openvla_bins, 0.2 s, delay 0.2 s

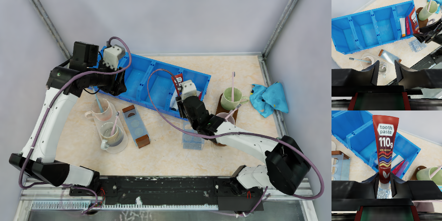R 82 -32 931, -24 -56 80, 94 -33 5, 33. L -173 -94 798, 46 -15 87, 82 46 -35, 48. Camera 964, -3 -49 -87

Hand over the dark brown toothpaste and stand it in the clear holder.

126 131 123 141 122 114 63 147 125 126 122 142 134 147
